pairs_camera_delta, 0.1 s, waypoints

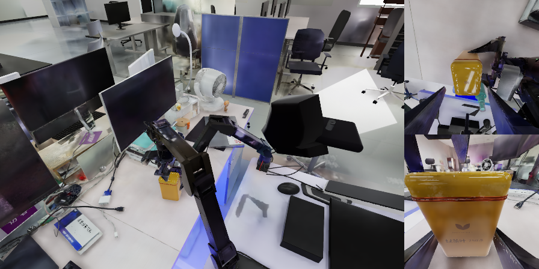R -143 248 960, -17 66 -73, -98 -10 15, 83. L -146 165 882, 1 81 59, 17 -58 79, 74. Camera 825, 0 -80 -61

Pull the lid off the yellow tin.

R: position x=+0 y=-1 z=+0 rotation rx=+0.4 ry=+0.0 rz=-0.4 grip=-41 | L: position x=-2 y=+19 z=+18 rotation rx=+0.2 ry=+0.0 rz=+0.5 grip=-1
